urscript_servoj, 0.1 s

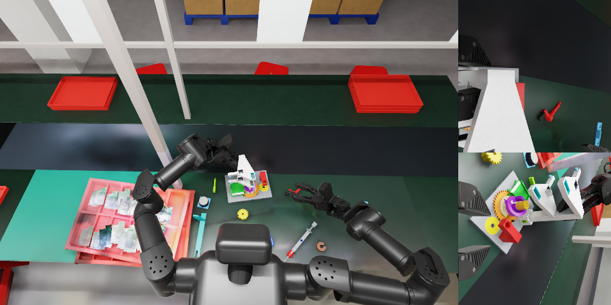R joints -81 -102 107 -125 -64 3 21, 420 -263 183, 55 65 -53, 76 -64 0, 43. L joints -79 32 -76 -77 40 40 -51, 568 -1 177, 10 -64 -76, -99 -16 0, 30. Camera -89 12 1319, 53 3 -85, 3 -100 -2
servoj([-1.4084, -1.7789, 1.8599, -2.1895, -1.1214, 0.0534, 0.3632]) # right
rq_move(154) # right
servoj([-1.3755, 0.5544, -1.3271, -1.3390, 0.6952, 0.6941, -0.8957]) # left
rq_move(183) # left

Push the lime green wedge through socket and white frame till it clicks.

rq_move(152) # right
servoj([-1.3801, 0.5651, -1.3254, -1.3496, 0.6968, 0.6991, -0.9002]) # left
rq_move(166) # left
